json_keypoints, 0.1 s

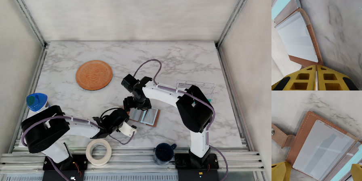R 258 -23 40, 5 12 -99, 17 -98 -11, 80. L 224 31 12, 58 -39 -72, -52 51 -69, 0. Camera -164 -6 944, 51 -2 -86, -1 -100 1
{"right": {"points": [251.9, -36.7, 158.9, 249.1, 26.2, 45.2, 266.4, -71.5, 34.5]}, "left": {"points": [154.4, 77.8, 98.7, 218.4, 36.1, 5.6, 228.7, 25.9, 19.4]}}

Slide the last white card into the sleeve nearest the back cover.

{"right": {"points": [250.8, -32.7, 162.8, 258.3, 21.6, 45.1, 249.1, -77.5, 40.9]}, "left": {"points": [152.0, 82.1, 90.2, 209.8, 43.9, -8.3, 220.6, 32.8, 4.4]}}
